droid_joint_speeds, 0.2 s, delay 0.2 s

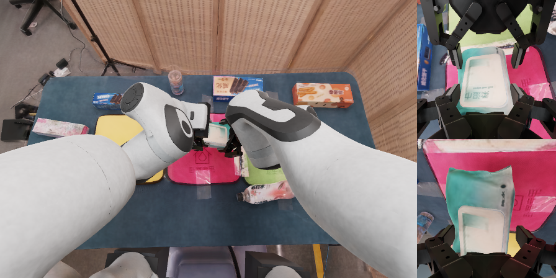R joints 28 6 -6 -142 76 149 -4, 463 -11 132, 15 58 -80, -98 -1 -19, 85. L joints -31 1 10 -145 -57 153 76, 463 38 154, 15 -46 -88, -99 0 -17, 70. Camera 193 17 838, 34 2 -94, 8 -100 1

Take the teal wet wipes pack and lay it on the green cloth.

[0.00, 0.01, 0.00, 0.01, -0.01, 0.00, 0.01, 0.01, 0.00, 0.00, 0.00, 0.00, 0.00, 0.00, 0.00, 0.62]
